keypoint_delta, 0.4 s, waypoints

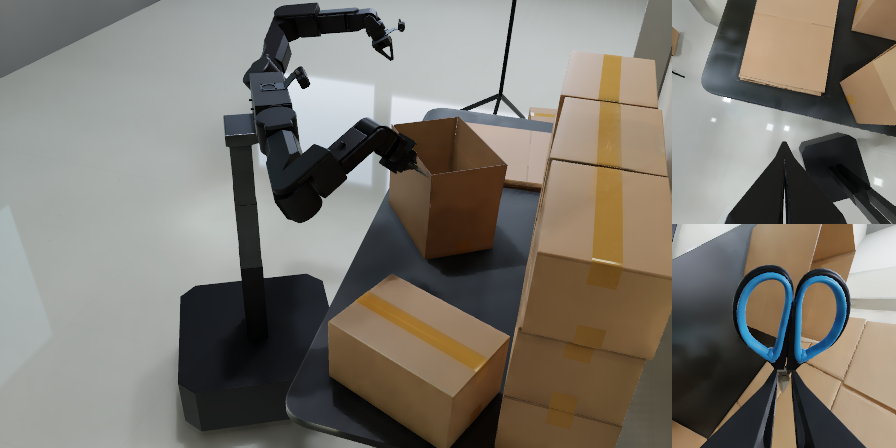R 215 920 1646, 54 69 48, 56 -72 40, 15. L 208 892 2425, 50 87 -4, -8 0 -100, 0. Base. Camera 1297, 0 56 83, 100 0 0

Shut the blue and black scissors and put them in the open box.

R521490540509489506493511494 L501500500498500500498500500 B500500500
